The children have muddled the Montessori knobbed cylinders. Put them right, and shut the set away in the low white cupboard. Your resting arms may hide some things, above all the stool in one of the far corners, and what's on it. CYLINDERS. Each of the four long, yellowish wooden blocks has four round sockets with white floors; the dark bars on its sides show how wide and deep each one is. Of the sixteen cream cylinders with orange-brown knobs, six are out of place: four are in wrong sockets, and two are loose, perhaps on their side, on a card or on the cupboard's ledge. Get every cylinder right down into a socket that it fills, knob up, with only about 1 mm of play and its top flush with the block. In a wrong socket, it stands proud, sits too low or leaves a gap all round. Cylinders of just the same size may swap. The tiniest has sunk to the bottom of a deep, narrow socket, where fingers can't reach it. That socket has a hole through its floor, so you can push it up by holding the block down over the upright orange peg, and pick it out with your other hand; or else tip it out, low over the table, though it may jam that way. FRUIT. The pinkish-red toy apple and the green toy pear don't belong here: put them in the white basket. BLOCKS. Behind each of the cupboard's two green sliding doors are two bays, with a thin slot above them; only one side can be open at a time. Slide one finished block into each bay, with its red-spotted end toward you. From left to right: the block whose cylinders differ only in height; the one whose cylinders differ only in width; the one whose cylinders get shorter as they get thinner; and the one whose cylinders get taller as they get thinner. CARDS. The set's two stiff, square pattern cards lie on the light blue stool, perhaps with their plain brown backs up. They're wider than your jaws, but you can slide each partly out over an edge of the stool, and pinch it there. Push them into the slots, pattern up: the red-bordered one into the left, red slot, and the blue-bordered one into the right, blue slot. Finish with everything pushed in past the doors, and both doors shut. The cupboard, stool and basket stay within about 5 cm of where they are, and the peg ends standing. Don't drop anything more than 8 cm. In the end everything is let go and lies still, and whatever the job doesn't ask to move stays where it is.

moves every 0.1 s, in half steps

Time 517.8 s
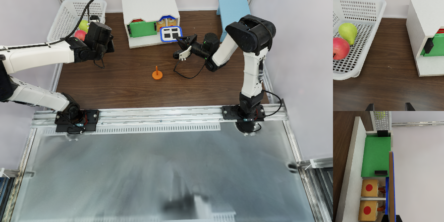C567 R509658422420504559498400505005 L422646404484550585598501517030

R490502535507494502496
R488510536506494500496
R490502529506496500496
R492494522507496502496
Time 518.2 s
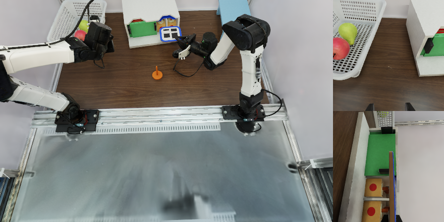C567 R508662426419505559498400506005 L422646404484550585598501517030

R493492516508496504496
R493498516507496502496
R493502516507496502496
R494496518508498504496
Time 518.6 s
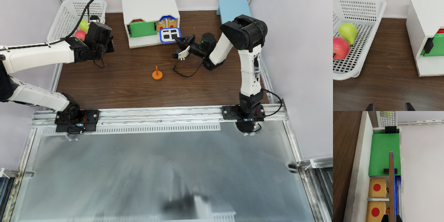C567 R508665427419507558497400507005 L422646404484550585598501517030

R494492518511498504496
R494488515511498504496
R496482514511498504496
R495476512511498504496
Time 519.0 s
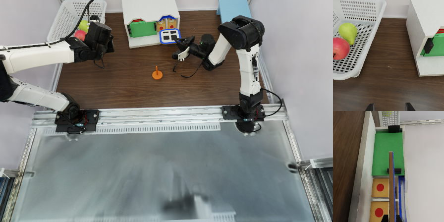C567 R507667427419507558497400508005 L422646404484550585598501517030

R495472512511498504496
R496474511511498504496
R496476511511498504496
R498478510511498504496
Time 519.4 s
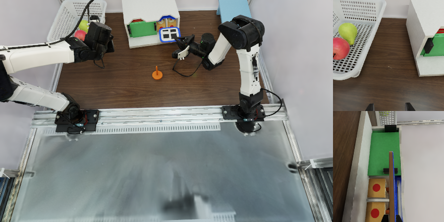C567 R507665428419504558498400505005 L422646404484550585598501517030

R498486507507498502496
hold
hold
R499504498
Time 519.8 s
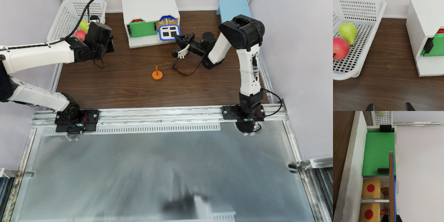C567 R507663429418502558499400502005 L422646404484550585598501517030

R500504500
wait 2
R501504504499498498496
R502504512499496498496
R501504517499494498496
